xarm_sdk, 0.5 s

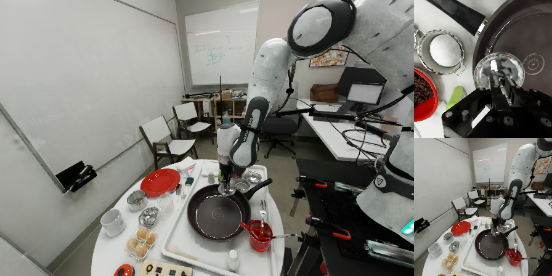R 521 -124 115, 1 1 -100, 30 95 1, 16. Camera 400 435 694, 31 -83 -45, -95 -31 -8
arm.set_servo_cartesian([521.2, -124.1, 114.5, 179.3, 0.1, 162.7])
arm.set_gripper_position(155)

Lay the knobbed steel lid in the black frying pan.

arm.set_servo_cartesian([579.1, -62.8, 87.1, 180.0, 0.0, 159.6])
arm.set_gripper_position(1)
